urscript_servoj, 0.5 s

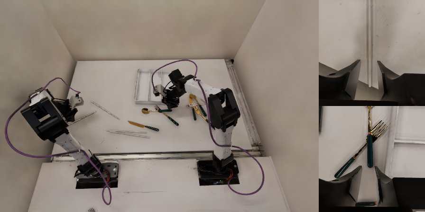R joints 27 114 84 -45 -28 -58, 348 -69 74, 0 52 -85, 100 -2 -1, 25. L joints 38 110 77 -60 25 98, 294 485 56, 23 -37 -90, -86 -52 0, 31. Camera -186 10 954, 52 -2 -86, -3 -100 1
servoj([0.4720, 1.9918, 1.4729, -0.7812, -0.4805, -1.0072]) # right
rq_move(175) # right
servoj([0.6609, 1.9284, 1.3417, -1.0437, 0.4405, 1.7017]) # left
rq_move(158) # left

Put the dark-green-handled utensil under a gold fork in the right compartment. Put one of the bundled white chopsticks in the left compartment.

servoj([0.4764, 2.0663, 1.3979, -0.6375, -0.4839, -1.0216]) # right
rq_move(173) # right
servoj([0.6510, 1.9665, 1.2768, -0.9410, 0.4395, 1.7000]) # left
rq_move(160) # left
